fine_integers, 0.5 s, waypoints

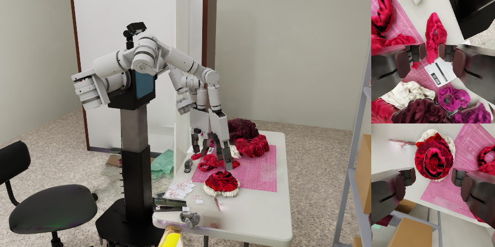R 617 -205 143, 15 9 -99, -53 85 0, 101. L 388 116 21, 0 -1 -100, -89 45 -1, 45. Camera 955 -1672 900, -33 88 -34, 94 35 0
61729,-20496,14263,-8268,28592,641,10100,38838,11616,2078,16383,-26758,152,4547

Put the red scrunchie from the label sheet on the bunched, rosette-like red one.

61738,-20499,14258,-8280,28597,652,10100,39017,12034,1664,16238,-26838,88,4527
